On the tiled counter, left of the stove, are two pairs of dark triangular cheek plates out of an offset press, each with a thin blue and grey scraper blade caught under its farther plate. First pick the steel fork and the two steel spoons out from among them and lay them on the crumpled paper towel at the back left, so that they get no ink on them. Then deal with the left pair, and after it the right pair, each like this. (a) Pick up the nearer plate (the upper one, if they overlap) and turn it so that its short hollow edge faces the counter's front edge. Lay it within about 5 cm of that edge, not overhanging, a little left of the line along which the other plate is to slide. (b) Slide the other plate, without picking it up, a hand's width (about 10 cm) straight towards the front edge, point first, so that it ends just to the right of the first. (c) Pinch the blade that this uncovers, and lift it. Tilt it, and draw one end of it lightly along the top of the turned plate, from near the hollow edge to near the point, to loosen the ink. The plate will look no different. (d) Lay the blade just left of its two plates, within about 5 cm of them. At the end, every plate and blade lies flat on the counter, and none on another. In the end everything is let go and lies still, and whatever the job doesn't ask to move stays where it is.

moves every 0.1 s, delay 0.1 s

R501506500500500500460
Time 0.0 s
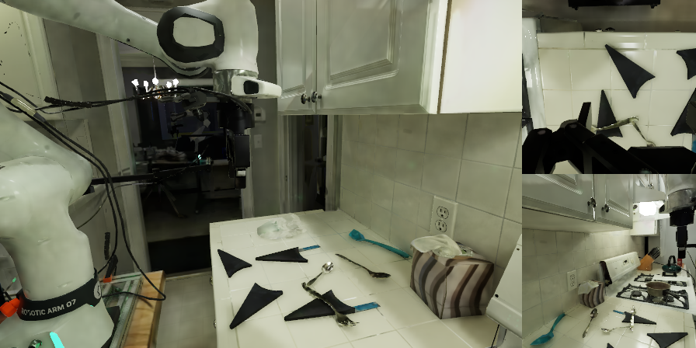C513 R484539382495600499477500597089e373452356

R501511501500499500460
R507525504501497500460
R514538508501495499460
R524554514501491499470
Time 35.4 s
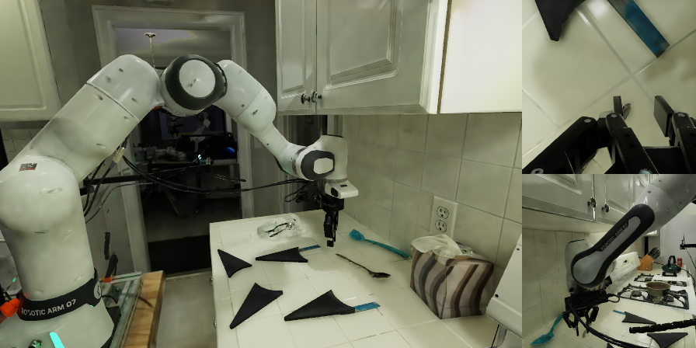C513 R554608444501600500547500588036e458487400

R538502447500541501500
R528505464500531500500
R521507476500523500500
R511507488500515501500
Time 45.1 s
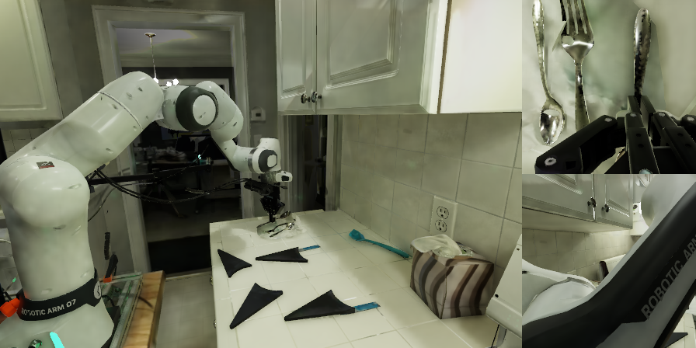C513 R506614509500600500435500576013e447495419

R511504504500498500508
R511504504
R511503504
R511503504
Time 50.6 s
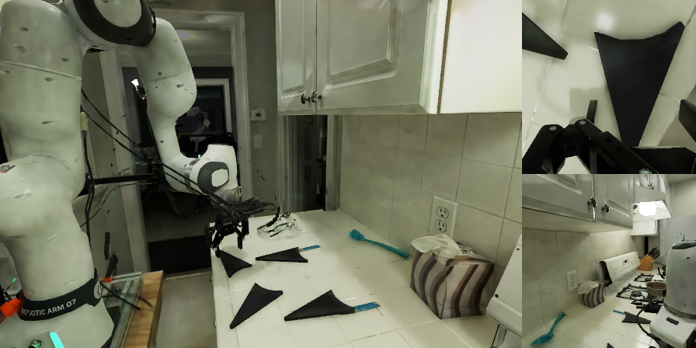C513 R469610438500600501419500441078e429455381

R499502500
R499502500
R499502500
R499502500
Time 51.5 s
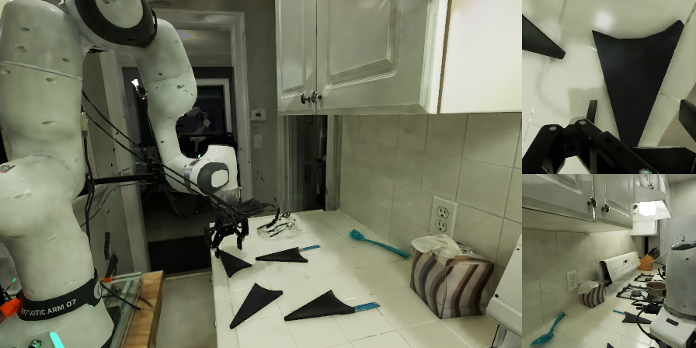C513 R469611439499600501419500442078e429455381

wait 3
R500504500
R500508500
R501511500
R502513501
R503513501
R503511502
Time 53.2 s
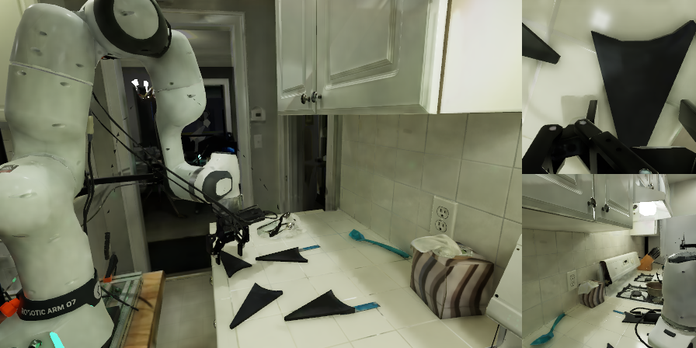C513 R469617439497600500420498441078e435458384

R502501501500502497500
hold
hold
hold
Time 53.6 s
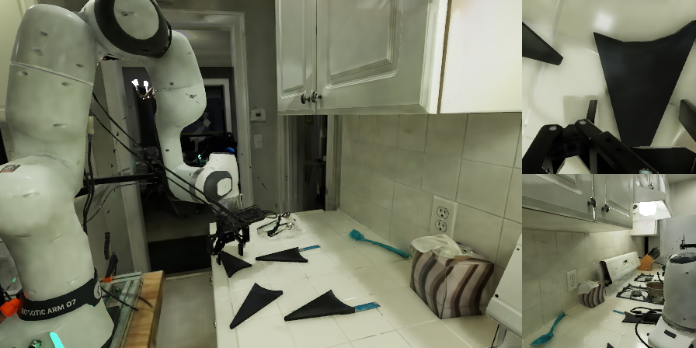C513 R469617439500600500419500442078e435458384

hold
hold
hold
hold
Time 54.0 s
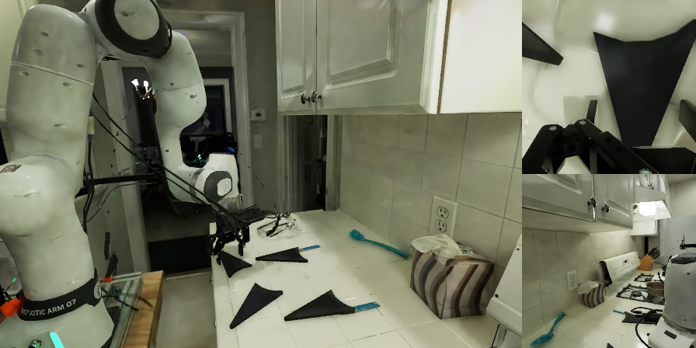C513 R469617439500600500418500442078e435459385

hold
R499500499500500500460
R499500499500500500460
R499500499500500500460
R499500499500500501460
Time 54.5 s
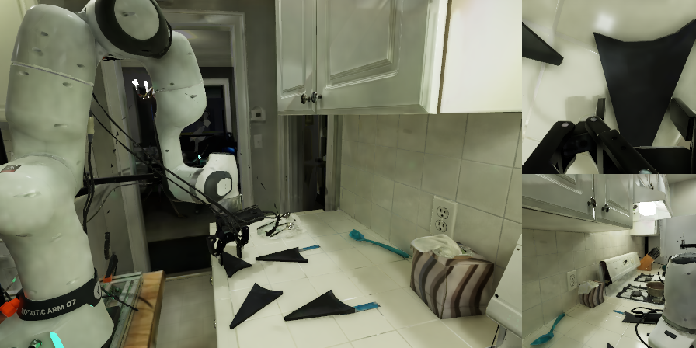C513 R469617439500600500418500442059e435459384

R499500500500500501460
R499500499500500501460
R499500499500500501460
hold
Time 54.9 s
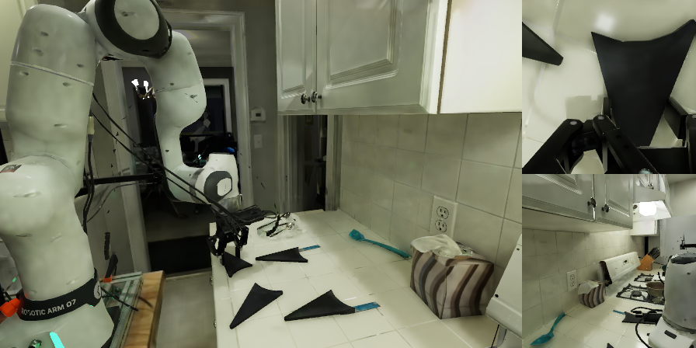C513 R469617439500600500418500442054e435459384

R499496499
R499491499
R499484500500502500490
R500477500499503500490
R503475500499514499490
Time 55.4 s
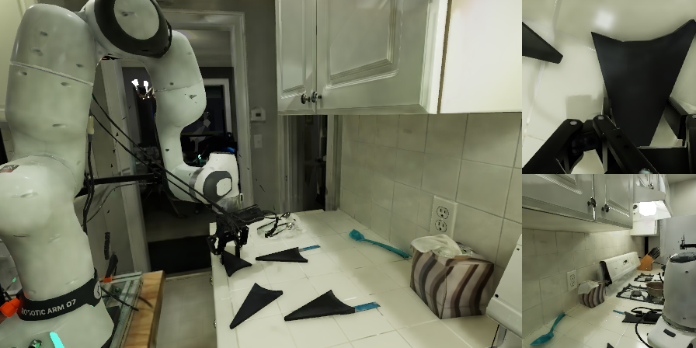C513 R469616440499600502417500444054e434458384

R504475501498523499490
R506480503498541500490
R506485507497554500490
R508489512497564500490
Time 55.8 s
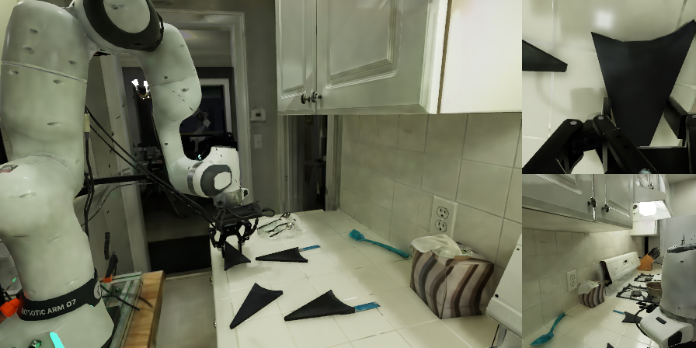C513 R471612441499600503405500469054e431456383

R510491515497569500490
R512493517498572501490
R512495518498573501490
R512497518498573502490
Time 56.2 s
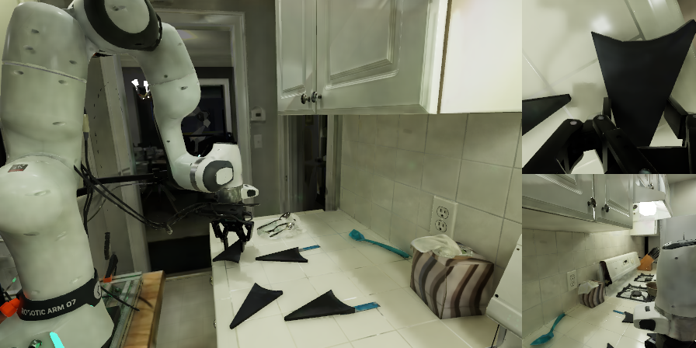C513 R473610445501600502407500537054e429456385

R512499518498572502490
R511501517498564502490
R509503515498555502490
R507508511498540502490
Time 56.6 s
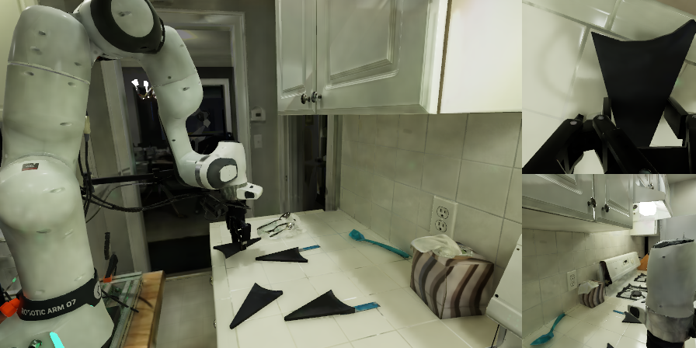C513 R476610449501600502453499588054e429458389

R504512508498527502490
R503514505498516502490
R502514504498509501490
R503511505499505501490
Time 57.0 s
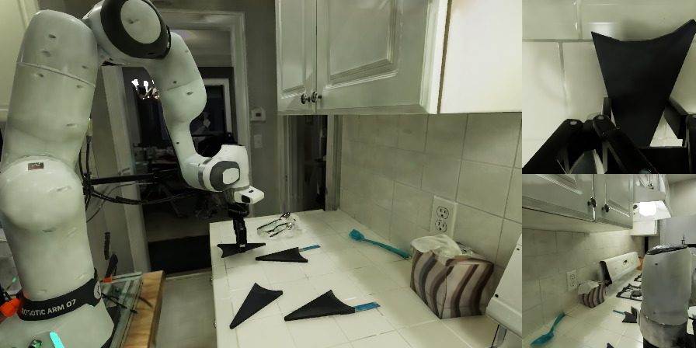C513 R477613450501600501478499598054e431460392

R503507506
R503505506
R503504506
R503503506500501499517
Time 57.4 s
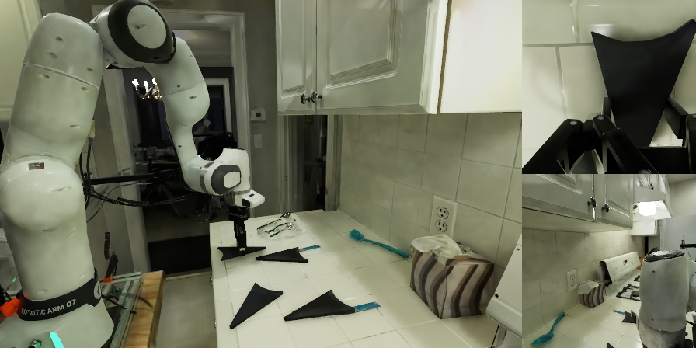C513 R477615450500600501480499598054e432461393

R503502506500501499517
R503502506499501499517
R502501505499501500510
R502501505
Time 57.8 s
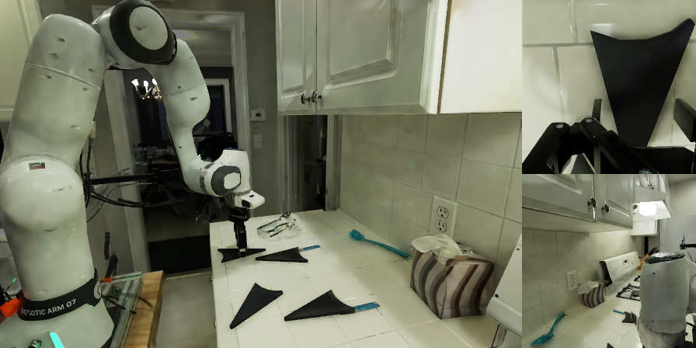C513 R477616451500600501481499598071e433461394

R502501504
R502500504
R502500503
R501500502
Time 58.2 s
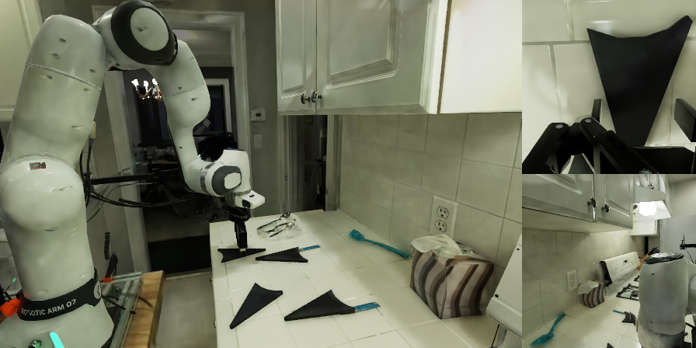C513 R478616452500600501481499598071e433462395

hold
hold
R499500498
hold
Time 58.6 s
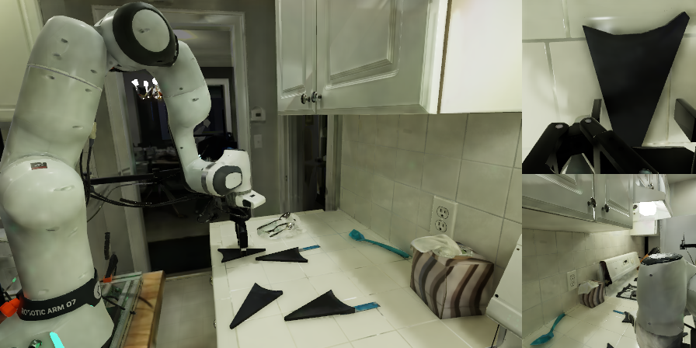C513 R478616452500600500481500598071e433462395

hold
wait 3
R500495500
R500491500
R506485499
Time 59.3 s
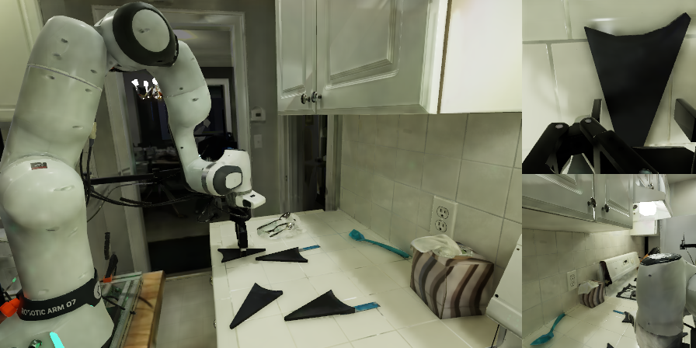C513 R478616452500600500482500598071e433462395

R511479498
R530478495501497499460
R547480492501495499460
R569486487501493500460
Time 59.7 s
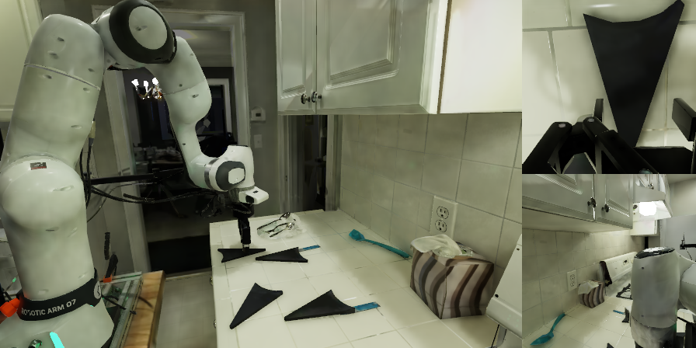C513 R482613452500600500482500598062e433462394

R585492485500491500464
R594499487500490500474
R598505489500490501484
R590510493500491501495
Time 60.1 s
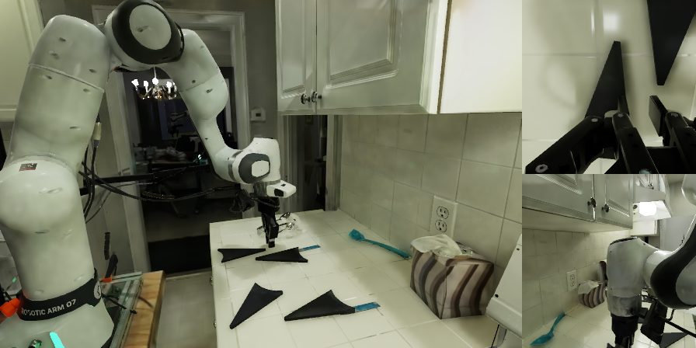C513 R506608447501600500476501597023e439464391

R581512496501491501500
R561512500501493501500
R544510502501494501500
R526508504501495501500
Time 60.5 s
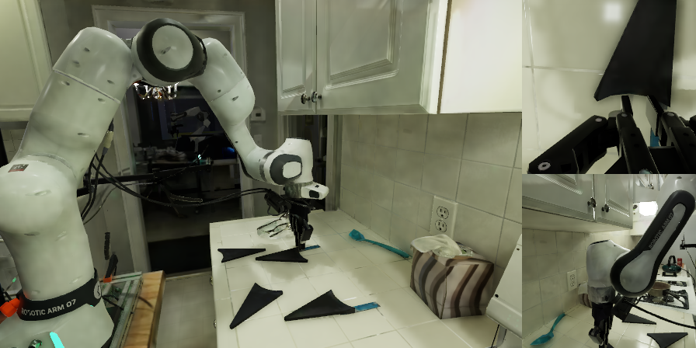C513 R528609444501600499471501596021e450472392

R514505504501496501500
R507503503501497501500
R504501502
R502501501
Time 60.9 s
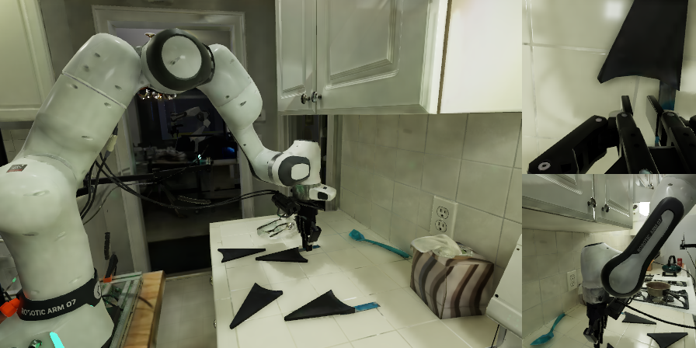C513 R532611444501600499469501595021e453475393

R502501501
hold
hold
hold
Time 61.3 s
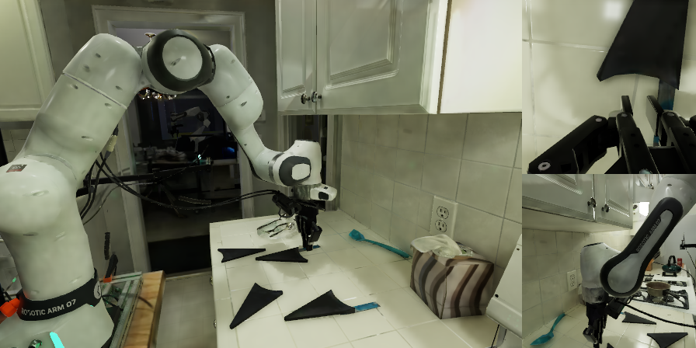C513 R533611445500600500467500595021e453475392

hold
hold
hold
hold
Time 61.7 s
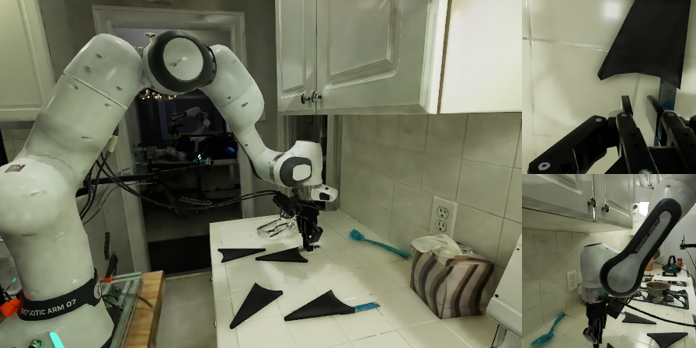C513 R533611445500600500467500594021e454476392

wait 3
R501504500
R501508500
R502511500
R503513501
R504513501
R505509502
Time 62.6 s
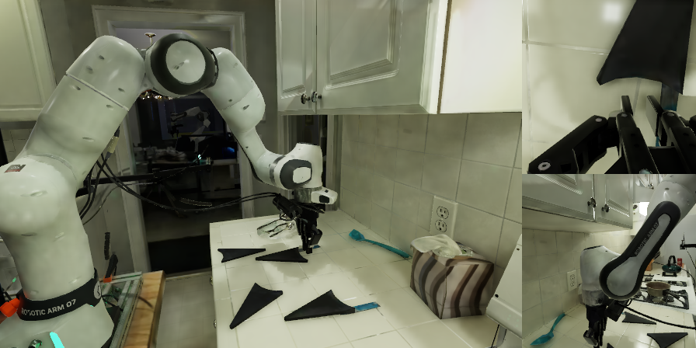C513 R532613445499600500467500594021e454477393

R505506502
R505504501
R505504501
R504504501
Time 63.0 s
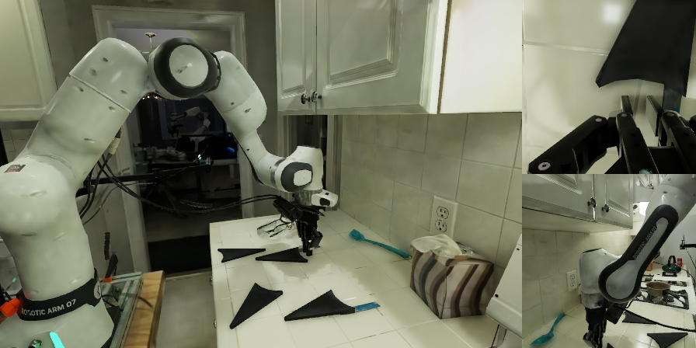C513 R532615445498600500467500594021e455478393

R504504501
R504505501
R505505501
R505505501
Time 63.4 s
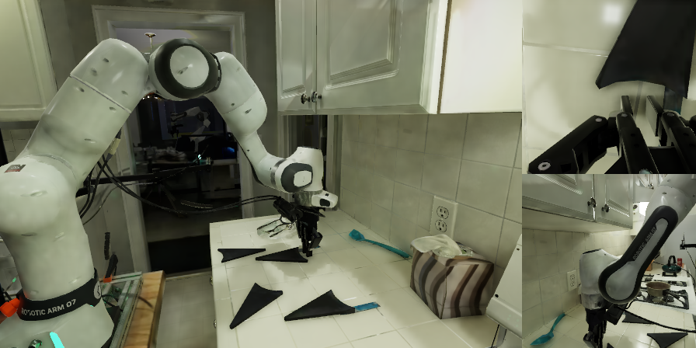C513 R532616445498600499467500594021e456479393

R505504501
R505503501
R505503501
R505503501
R504503501
R503503500
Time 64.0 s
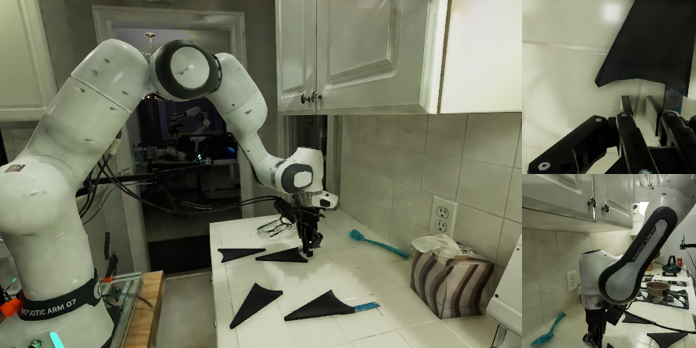C513 R533616445499600500467500594021e456479393

R502503499
R501503499
R500503498
R500503498
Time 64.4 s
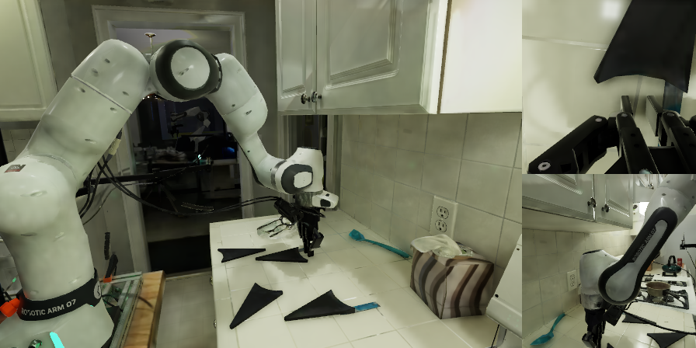C513 R534616445500600501467499594021e456479393

R496502497
R492499496
R480498494
R468497491
R454495488
R442494484
R437492483498501502500
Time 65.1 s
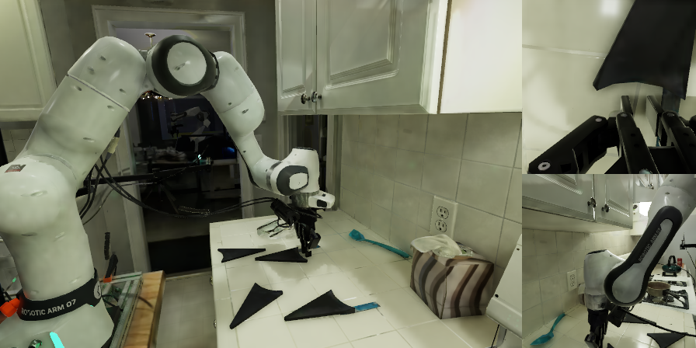C513 R530616445502600502466499594021e454477393

R439492483498501502500
R446489484498501502500
R452489485e475475491
R449489484498502502500
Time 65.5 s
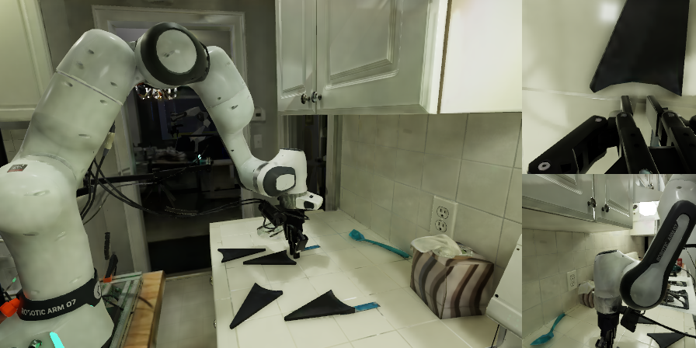C513 R521616443502600502466499594021e450472392

R449490485498502502500e473474490
R445490484498502502500e472473490
R452491486498502502500
R457488487498502501500e476477490
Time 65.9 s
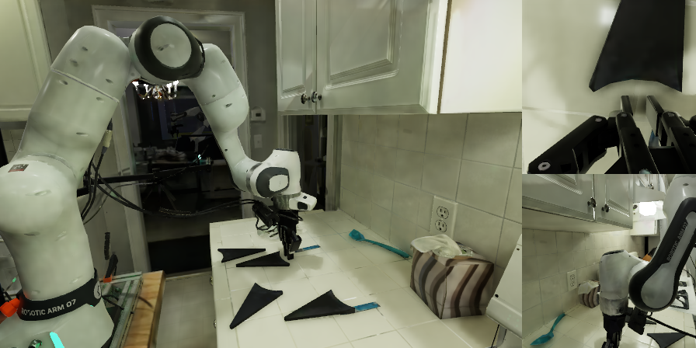C513 R517616442502600502466499594021e448470391

R455486486498502502500
R462488488
R473489491
R482490494
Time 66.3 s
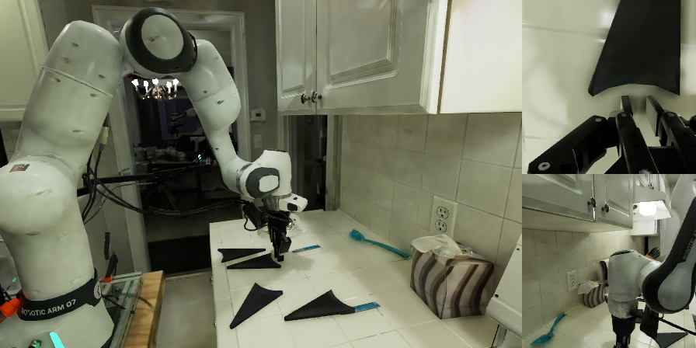C513 R508616439500600501466499594021e445467390

R487491497
R489492498
R489494498
R500500500500500500500
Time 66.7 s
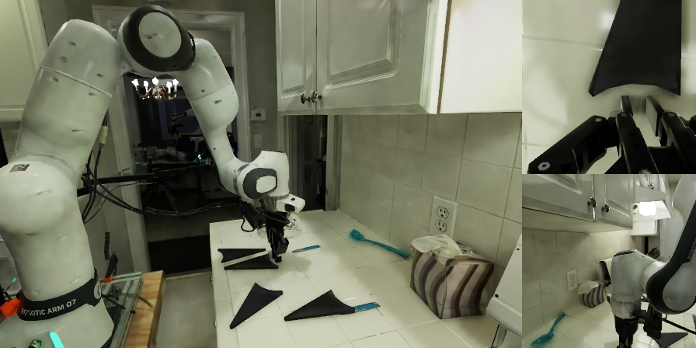C513 R507616439500600501466499594021e444467390

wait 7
R499496500
R499493500498500500500
R503487502
R507481505
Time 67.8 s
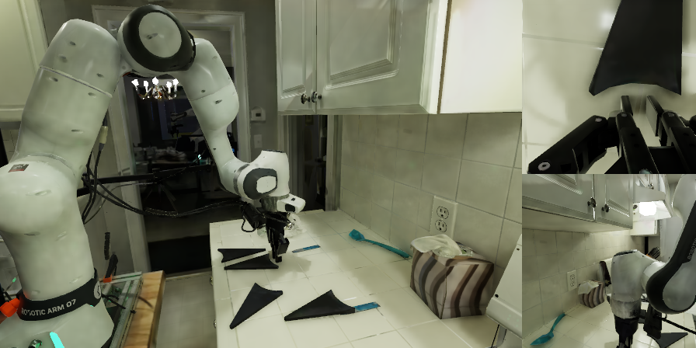C513 R507616439500600501466499594021e444467390

R520480514498501500517
R530480522498501501517
R540485529498501501514
R546492534498501502500
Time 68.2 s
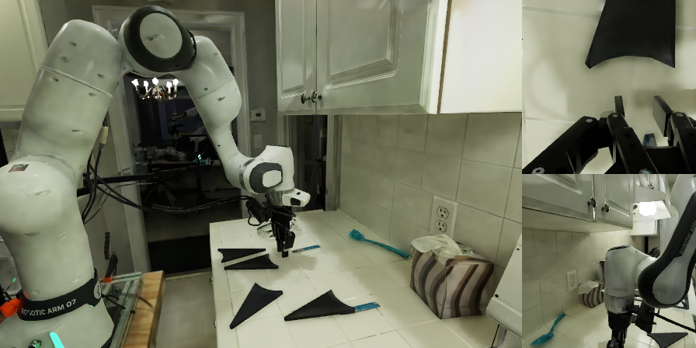C513 R513612442502600502466499594036e445468390

R539499530498501502500
R530502525498500503500
R516502516498500503500
R507498510498500503500
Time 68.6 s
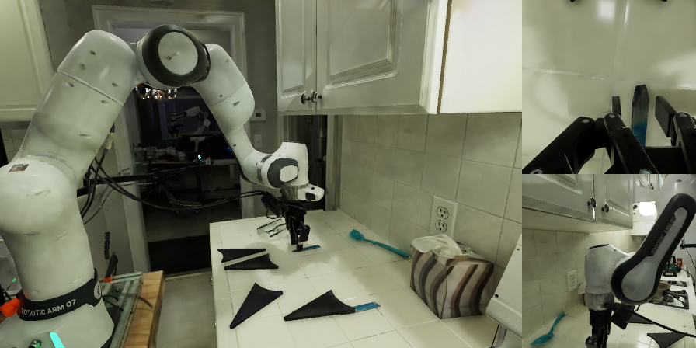C513 R525612450502600502467499594038e450473393

R501495506498500502500
R498492504
R496491503
R496490502
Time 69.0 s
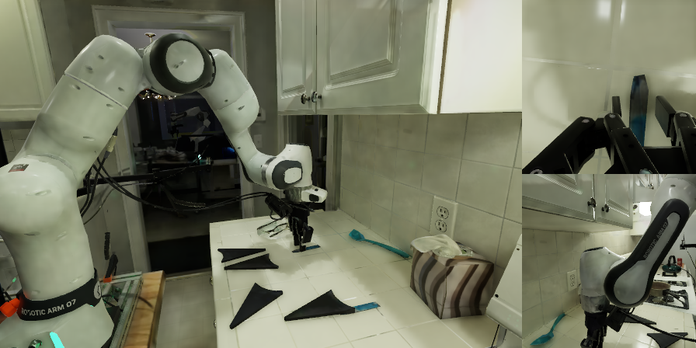C513 R527614451501600501467499594038e452476394

R496491502
R497493501
R497494499
R497496498
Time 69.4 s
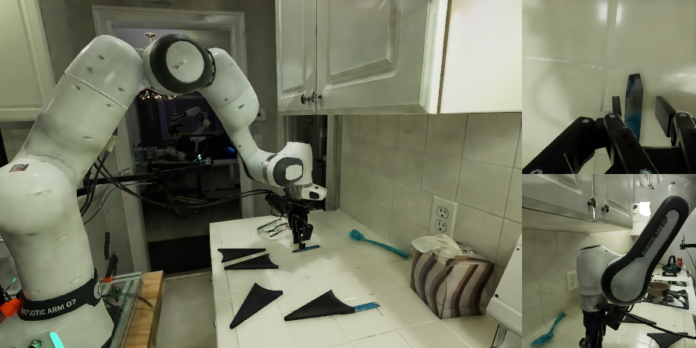C513 R527612452500600500466500594038e452476395

R498497497
R498498497
R498499497
R498500497
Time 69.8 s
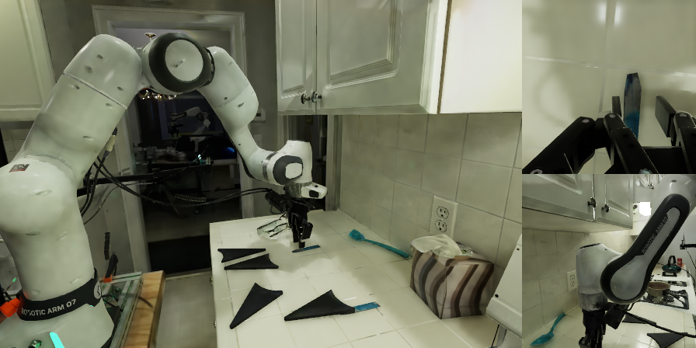C513 R526611452500600500467500594038e452475395

R498501497
R499501498
hold
hold
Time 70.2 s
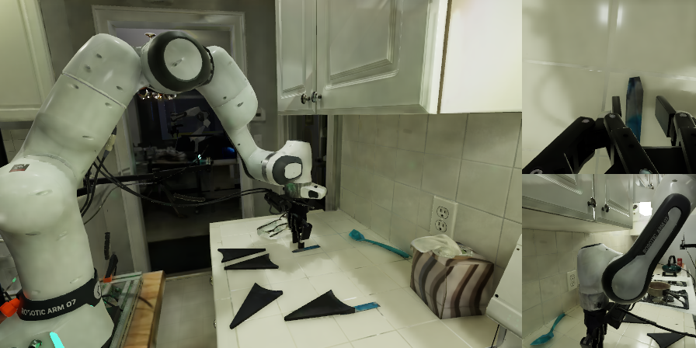C513 R526611451499600500467500594038e451475394

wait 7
R504504503
R506507504500501500500
R506507504
R506511504
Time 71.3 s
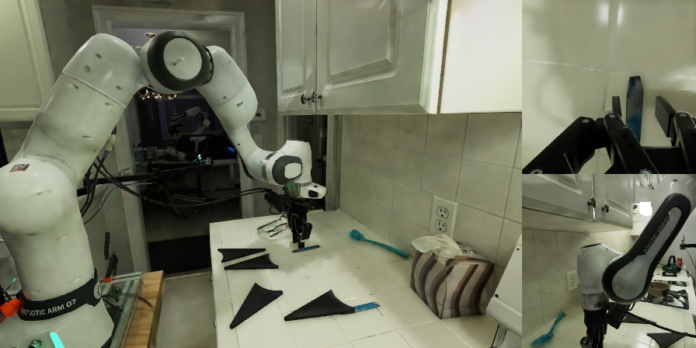C513 R526611451500600500467500594038e451475395

R506514504
R506516504
R506516505
R506514505
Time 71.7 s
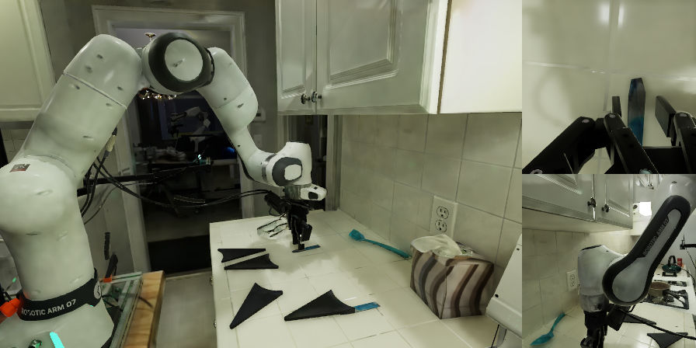C513 R526613451500600499468500595038e452475395

R507512506
R507510506
R507509506
R507509505
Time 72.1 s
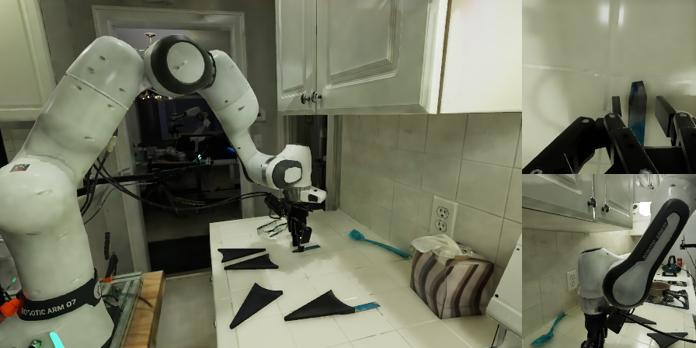C513 R526614451500600499468500595038e452476395

R507509505
R507510505
R507510505
R507510505
R507509505
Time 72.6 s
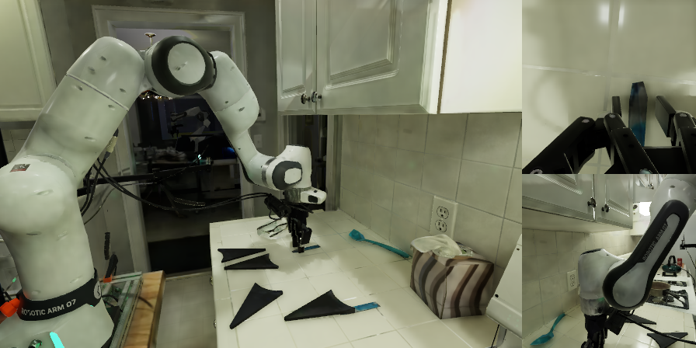C513 R526615451500600499468500595038e453477396

R507508505
R506507505
R505505504
R500500500
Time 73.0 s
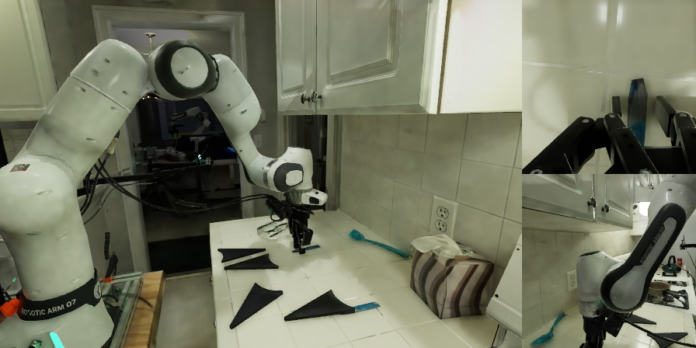C513 R527617452500600500468500595038e454478396

R500500500
hold
hold
R499500499500500500462
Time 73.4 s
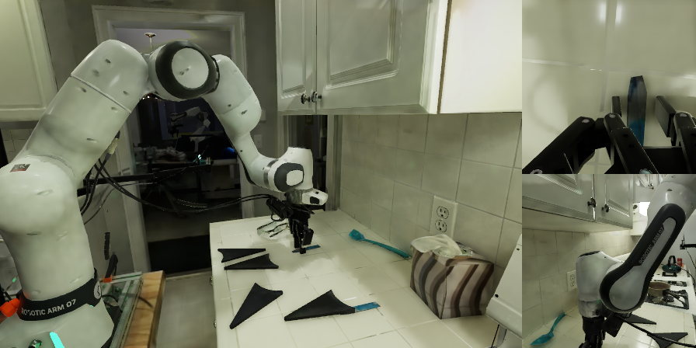C513 R527617452500600500468500595038e454479396

R499500499500500500462
R499501499500500500466
R499501497500500501476
R499502497500500501483
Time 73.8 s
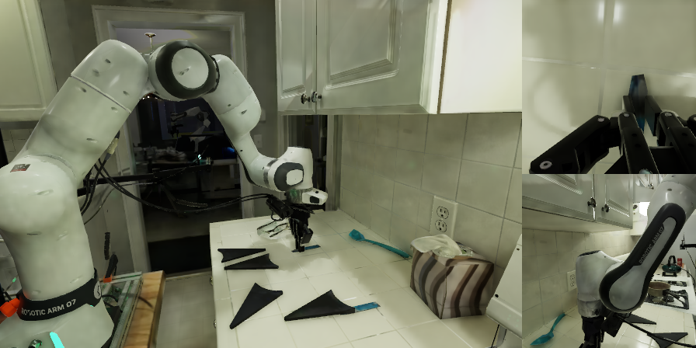C513 R527616453500600500468500595017e454479396

R498502497500500501484
R498502497500500501484
R498502497
R498502497
R498502497
R498502497
R498502497
R498494497
R498486497
R491472496499501502490
R483458497499501504490
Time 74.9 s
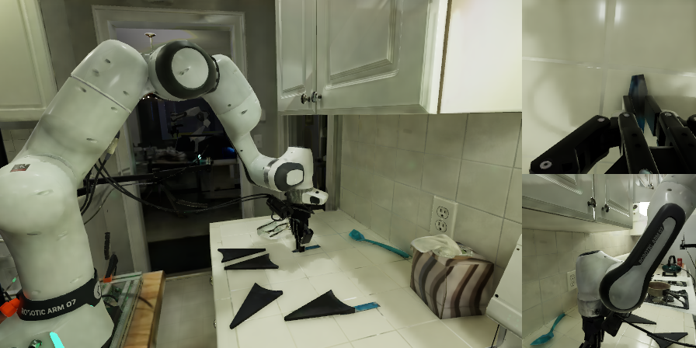C513 R528616452500600500468500595017e453478396

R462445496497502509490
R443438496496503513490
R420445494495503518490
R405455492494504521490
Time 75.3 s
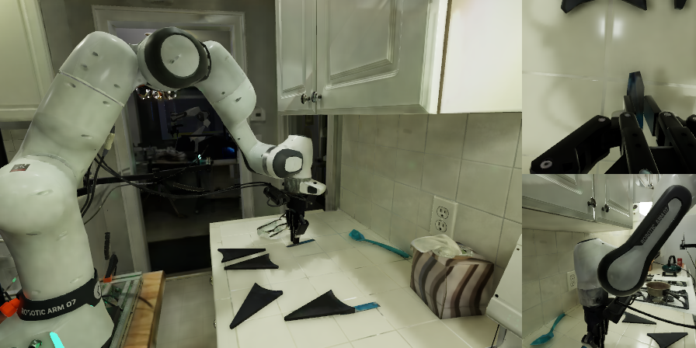C513 R520606451492600497470501595013e449473394

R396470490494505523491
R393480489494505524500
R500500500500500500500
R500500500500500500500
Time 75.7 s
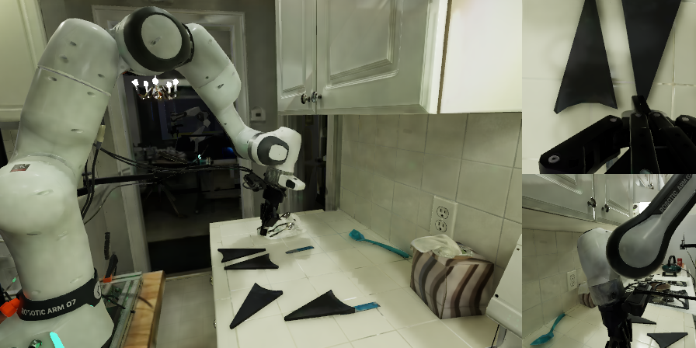C513 R495600450470595492473500596001e442466391

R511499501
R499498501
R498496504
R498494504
